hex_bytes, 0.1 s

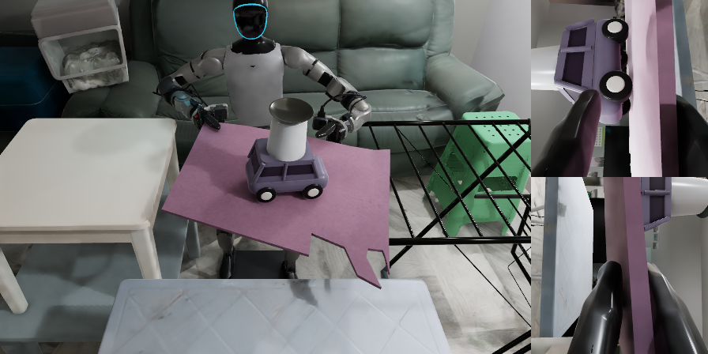R -135 695 1079, 61 -2 -79, -2 -100 1, 12. L 164 699 1030, -72 0 -69, -1 100 1, 42. Camera 1651, 1 63 78, 100 -1 0

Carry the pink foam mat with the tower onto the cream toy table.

7FD7FC7FD800800800FFF800800800800800800771
